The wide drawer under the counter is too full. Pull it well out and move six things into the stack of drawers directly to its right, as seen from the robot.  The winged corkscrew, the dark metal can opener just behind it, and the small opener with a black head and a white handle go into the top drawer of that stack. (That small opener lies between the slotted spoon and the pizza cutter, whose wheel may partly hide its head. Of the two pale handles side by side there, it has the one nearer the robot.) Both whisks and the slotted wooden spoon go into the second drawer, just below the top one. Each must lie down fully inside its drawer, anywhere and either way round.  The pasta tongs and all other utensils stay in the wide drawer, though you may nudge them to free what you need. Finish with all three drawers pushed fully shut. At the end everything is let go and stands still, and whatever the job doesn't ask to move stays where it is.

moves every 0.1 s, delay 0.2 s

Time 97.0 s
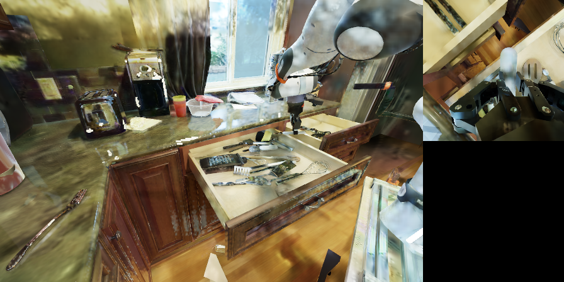C529 R612596445520598498481502402026e581481340

R524502525498490502490
R525501526497489502490
R529501529497488501490
R522502525498490502490
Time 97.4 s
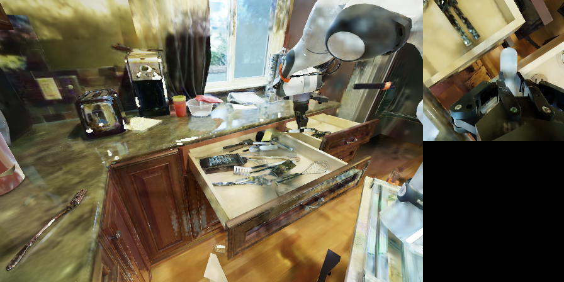C529 R623596451522598497489499401026e583482348

R524502526498490502490
R525502526497489501490
R529502529497488501490
R523502525498490501490
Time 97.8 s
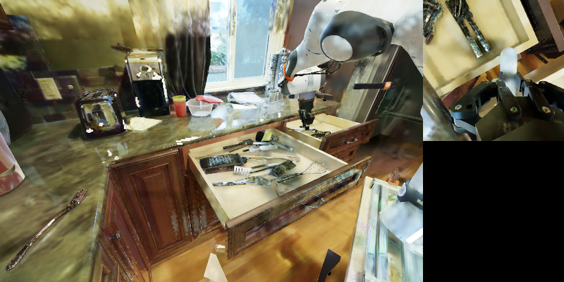C529 R633596457523597496498496400026e586482356

R526503526497490501490
R528503527497489500490
R532504529496488500490
R525504524497490500490
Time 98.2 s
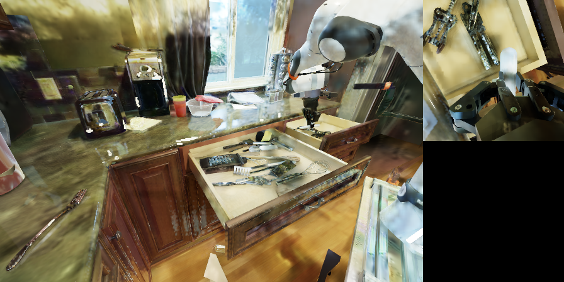C529 R642595463523597495506494400026e591483363

R527505525496490500490
R529505526496489500490
R533505528495488499490
R526506524496490500490
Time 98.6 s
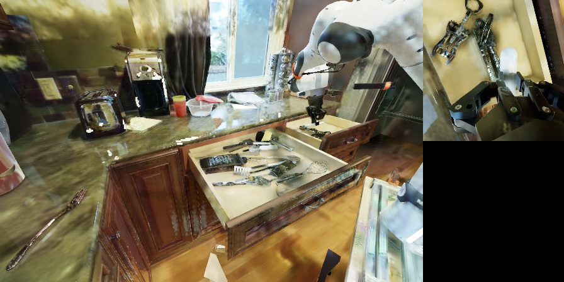C529 R651595469524597495514492401026e595485369

R528507524495490500490
R529508525495489500490
R532508527495488499490
R528518515495489499490
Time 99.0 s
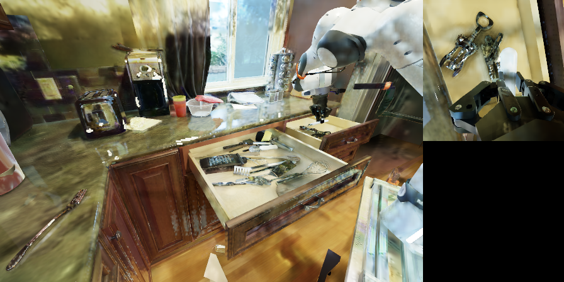C529 R663595475526596495523488403026e600488377

R523528502495489499490
R510537486496491499490
R500541478498493499490
R493543471499495499490
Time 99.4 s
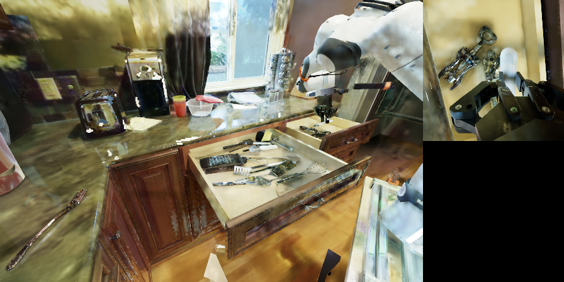C529 R672599476528596493531484406026e603491382

R491534475500496500490
R493535478499499506490
R495539481497502511490
R499536488498503511490
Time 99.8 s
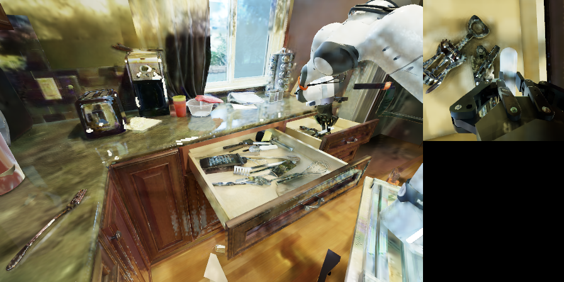C529 R671608469531595491533480408026e601493382

R502531494499502508490
R500523499500500506490
R496518503501499504490
R494515506502499504490
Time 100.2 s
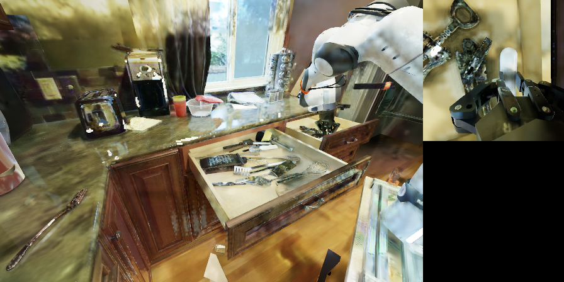C529 R673617464524596486531479407026e603494384

R494514507502499503490
R496512507502499503490
R497511507502499503490
R497510508502499503490
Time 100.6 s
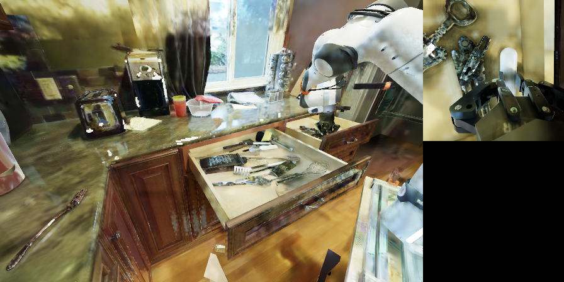C529 R672618463523596486531479407026e604495385

R497510508502499503490
R497510508502498503516
R498509506502499502516
R499506504501499501516
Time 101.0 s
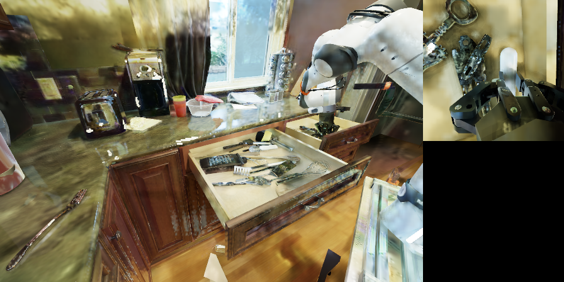C529 R671619464522597487532480407026e604495385

R500503502501499500509
hold
hold
hold
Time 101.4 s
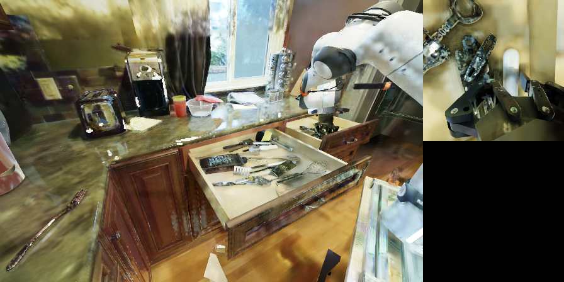C529 R671621465521597488533481407042e604497386

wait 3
R499499499
R491480500502498498500
R484461501504496496500
R469452496503497503500
R456449487500499512500
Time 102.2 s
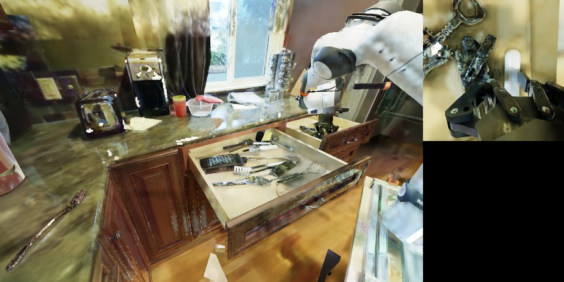C529 R671619467523597491534483408042e603495384

R448452479497502520500
R447454474495503525500
R447454474495503528500
R446455474495503529500
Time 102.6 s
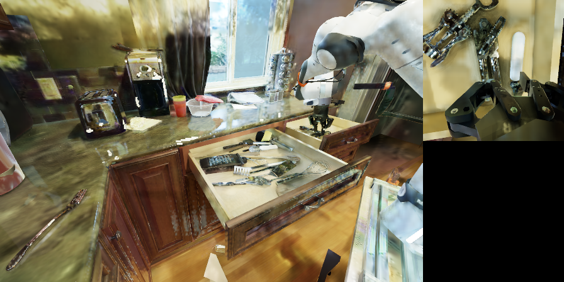C529 R657606468512599493537489408042e603486378

R460467478496502522500
R476479482497501514500
R489491484497501508500
R495498485497501505500
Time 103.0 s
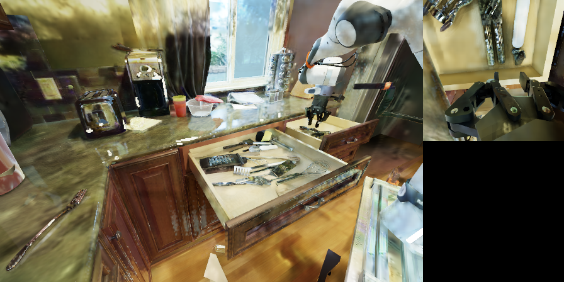C529 R644595465491599491537495407042e609477373

R497501487497501503500
R497501488497500503500
R497499491498500503500
R498498494
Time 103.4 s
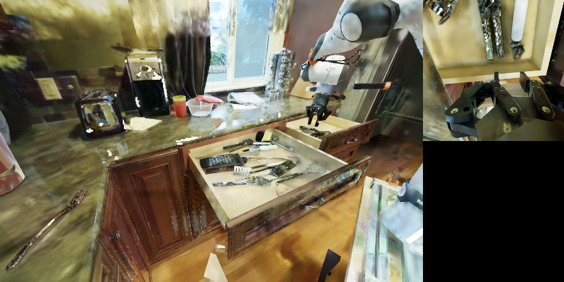C529 R644595463489599489537494407042e610475372

R499497497
R499498499
hold
hold
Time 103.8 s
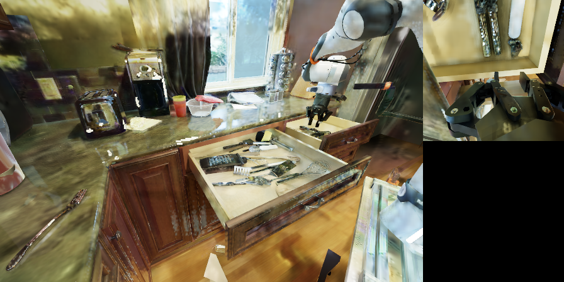C529 R643595462486598488537494407042e611474371

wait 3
R502501501
R502501501
R502501501
R502501501
R489502494501501498474
R476504487503501497474
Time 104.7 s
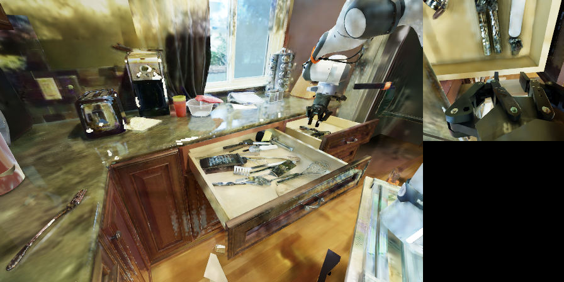C529 R643595461486598489537495407042e611473371

R464505481504502496477
R462505470504505496473
R466504462503507498483
R476502463502508499486
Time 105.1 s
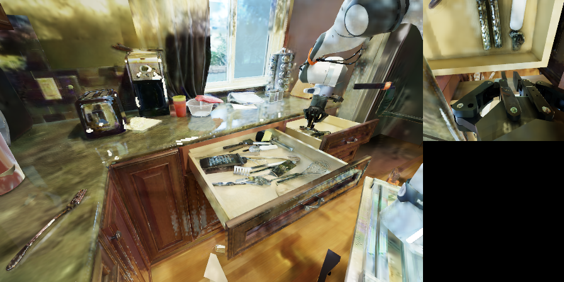C529 R635597458488599490537495407016e609472367

R489501459499509502493
R499501456497511503500
R504501454496511504500
R506502452495512504500
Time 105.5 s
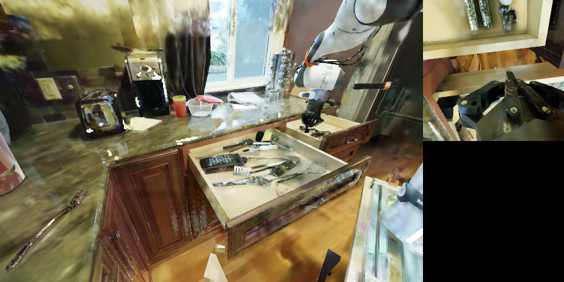C529 R629599448489599489533493406001e607468360

R505502451494512504500
R504503450494511504500
R505503450493511504500
R506504449493512504500
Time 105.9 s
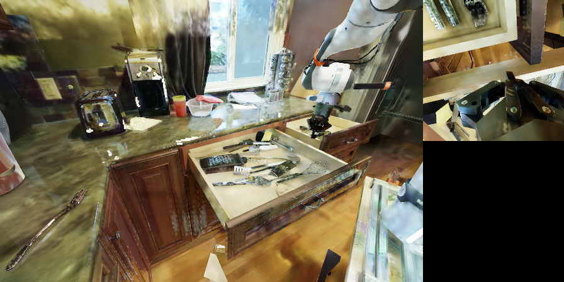C529 R631602432483597483523487404000e612464355

R506503453494511504500
R512502467498514505500
R519501482503517505500
R527500499508520506500
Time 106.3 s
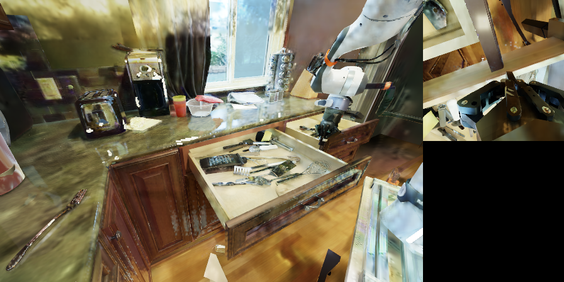C529 R633604418477595478514481403000e617460352

R530499511512523507500
R532499518515523507500
R535498521516523507500
R537498521516522507500
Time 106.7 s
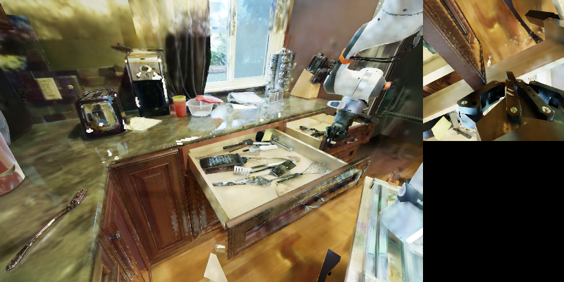C529 R642604419470595491496490401000e625457351

R537498522516522507500
R523499522511515504500
R509500523507509501500
R498500524503504499500
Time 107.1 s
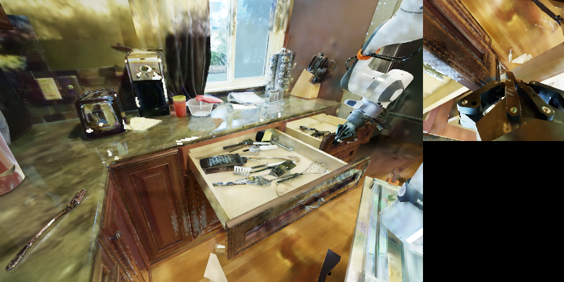C529 R652604424463592510477502403000e631456352

R493500527502502498500
R495501527501501497500
R496502527500501497500
R491501537503508500500
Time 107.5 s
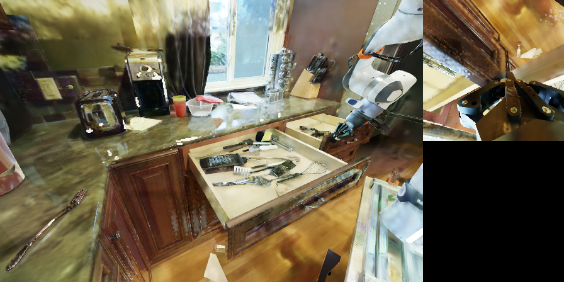C529 R650604430462591516473506404000e631457354

R486500547506515504500
R489499541506514504500
R488499545507515505500
R487499548509517506500
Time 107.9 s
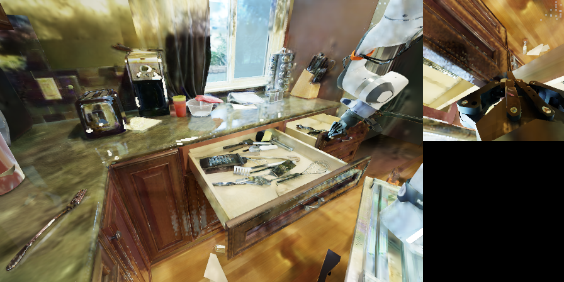C529 R647604436461589522466508406000e627459357

R491498541508514504500
R490498545509515505500
R489498549510516505500
R492498542509513504500
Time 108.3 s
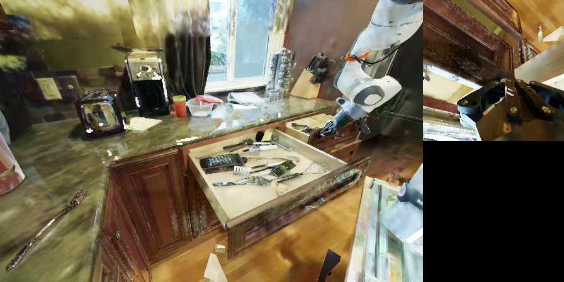C529 R642604446459585535450511414000e623462361

R491498546509514504500
R489498550510517505500
R493498542509514504500
R491499546510514504500
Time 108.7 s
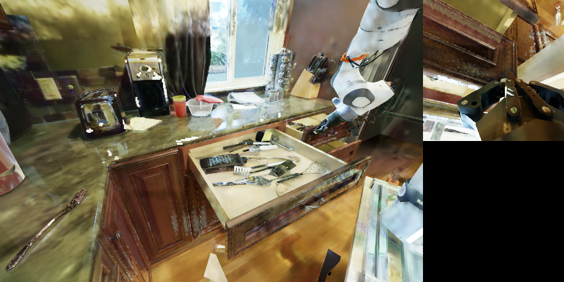C529 R637604456460578548436514424000e619465363

R489499549510516505500
R492499541509513504500
R490499545509514504500
R489499549510516505500
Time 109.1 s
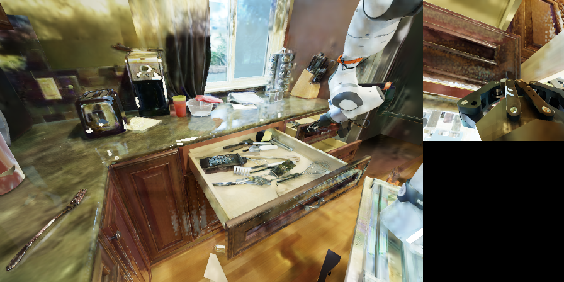C529 R633603466464571560424515436000e614468366

R492500542509513503500e469525511
R489500545509514503500e464530511
R487501548510516504500
R489501540508513503500
